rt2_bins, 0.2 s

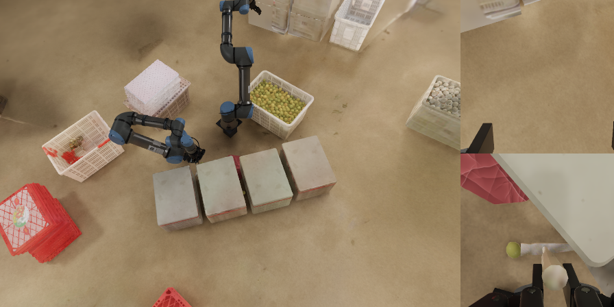R 201 -192 260, 5 6 -100, 51 -86 -3, 17. L -530 865 610, -9 49 -87, 99 15 -1, 87. Camera 1175 -363 2165, -41 19 -89, 54 84 -7

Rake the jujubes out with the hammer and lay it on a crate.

0 128 128 149 130 130 131 254 128 128 128 128 128 128 0
